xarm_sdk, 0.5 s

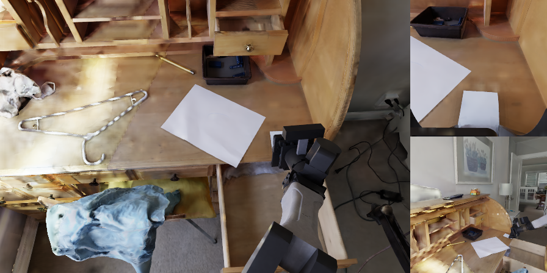R 484 -264 212, 88 0 -48, 2 -100 2, 55. Camera 156 -11 912, 48 -3 -87, -6 -100 0
arm.set_servo_cartesian([484.4, -264.2, 211.6, 177.1, -61.5, 3.5])
arm.set_gripper_position(630)

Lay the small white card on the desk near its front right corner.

arm.set_servo_cartesian([493.2, -252.9, 181.1, 179.9, -60.1, 2.5])
arm.set_gripper_position(582)
